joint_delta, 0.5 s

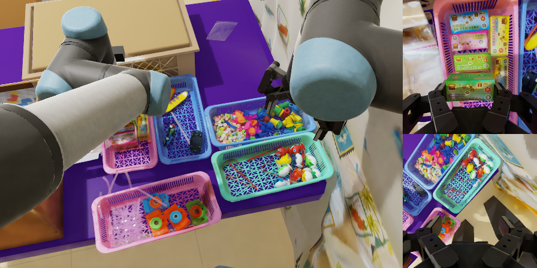R joints -205 -117 117 -89 -89 18, 327 -195 302, 0 2 -100, -67 -74 -1, 85. L joints -199 -74 113 -129 -90 -18, 536 160 84, 0 0 -100, -1 -100 0, 60. Camera -2 -3 806, 54 -5 -84, -10 -99 0

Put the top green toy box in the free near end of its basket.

L428403636459501377500
